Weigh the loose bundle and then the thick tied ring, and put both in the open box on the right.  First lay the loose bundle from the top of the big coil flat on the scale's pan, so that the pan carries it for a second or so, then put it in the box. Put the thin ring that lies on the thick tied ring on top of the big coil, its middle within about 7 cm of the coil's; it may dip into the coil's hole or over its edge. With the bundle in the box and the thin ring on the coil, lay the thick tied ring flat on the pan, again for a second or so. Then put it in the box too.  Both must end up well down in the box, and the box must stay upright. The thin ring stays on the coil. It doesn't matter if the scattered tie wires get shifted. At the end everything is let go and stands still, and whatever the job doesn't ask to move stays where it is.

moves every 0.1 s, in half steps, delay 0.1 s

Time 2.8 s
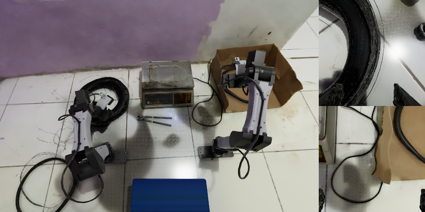C562 R594673375499588548600499504094 L431715356532585542581499441050

L512490499504504494500
L508494498
L504498500
L502500500
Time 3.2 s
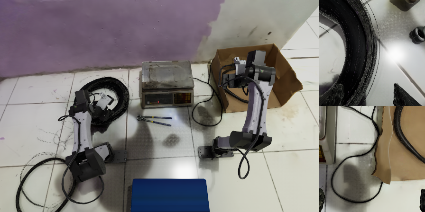C562 R594673375499588548600499504094 L432713356534583544580498440050

hold
hold
hold
L511524513
L520550527
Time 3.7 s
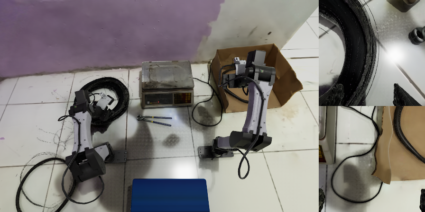C562 R594673375499588548600499504094 L432713356535583544580498440050

L522558531
L518560541
L509552547504492504500
L505550546504490506500
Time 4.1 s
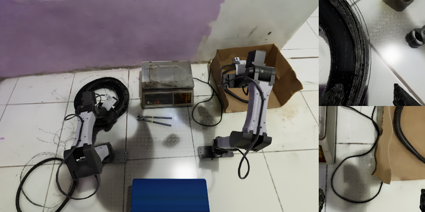C562 R594673375499588548600499504094 L438722359539583541577495437050

L500540540504490506500
L498532538504490506500
L496528532504490506500
L496528526502492506500
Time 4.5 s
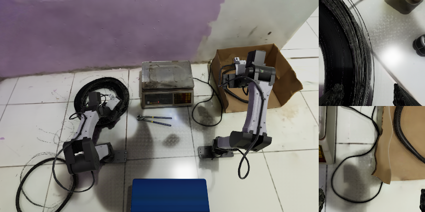C562 R594673375499588548600499504094 L440728363539582542578496437050

L497526522500492506500
L495524522500492506500
L495524520500492506500
L495526518498492506500
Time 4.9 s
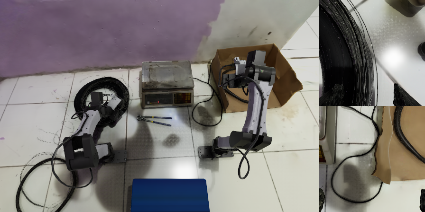C562 R594673375499588548600499504094 L441731365538582543578497437050

L497524516498492506500
L495520512498492506460
L491514510498492506460
L492512506498494506469
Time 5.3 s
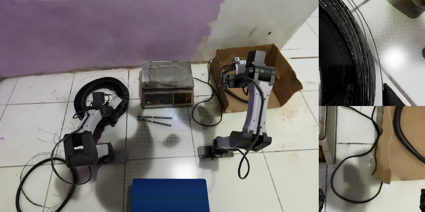C562 R594673375499588548600499504094 L442732367538581544578498437024

L490514501496492506482
L490514501496492506483
L488514501494492506483
L488514501494490506490
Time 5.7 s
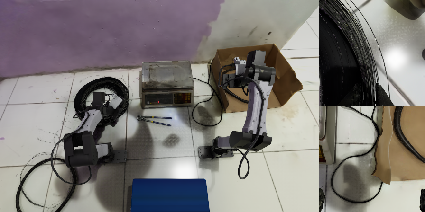C562 R594673375499588548600499504094 L442732367538581544577498437017

L490512499494492504490
L490510497494492504490
L492510496494494502490
L492508494494494502490
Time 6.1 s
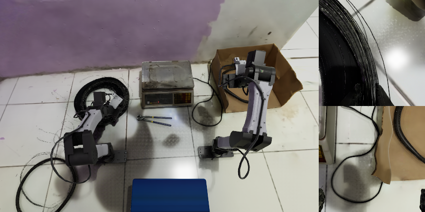C562 R594673375499588548600499504094 L442733368537581545578499437017

L494508492494496502490
L494508492494496502490
L494508492494498502490
L496506494
